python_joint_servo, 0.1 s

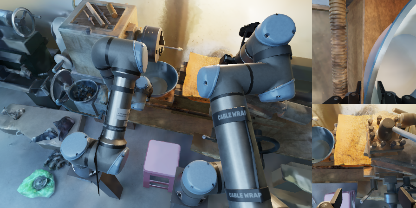R joints -72 -53 -113 -78 81 16, 370 -313 420, 47 -1 -88, 0 -100 2, 87. L joints -91 -143 -119 17 89 -93, 593 103 -157, 42 -2 -91, 91 2 42, 28. Camera -215 -136 960, 55 13 -83, 24 -97 0
right.servo_j([-1.252, -0.921, -1.969, -1.359, 1.408, 0.271])
right.gripper.move(0.087)
left.servo_j([-1.594, -2.489, -2.080, 0.288, 1.559, -1.616])
left.gripper.move(0.028)

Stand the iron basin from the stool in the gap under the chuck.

right.gripper.move(0.088)
left.servo_j([-1.594, -2.483, -2.085, 0.279, 1.557, -1.616])
left.gripper.move(0.040)
